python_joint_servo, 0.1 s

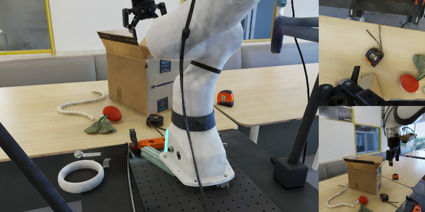R joints 7 -51 10 -157 -1 104 6, 273 58 375, 0 -15 -99, -13 98 -15, 88. Camera -664 275 489, 90 -25 -35, -26 -96 0
arm.servo_j([0.128, -0.898, 0.170, -2.736, -0.010, 1.818, 0.108])
arm.gripper.move(0.088)

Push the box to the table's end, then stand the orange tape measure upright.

arm.servo_j([-0.021, -0.863, 0.055, -2.823, -0.131, 2.032, 0.063])
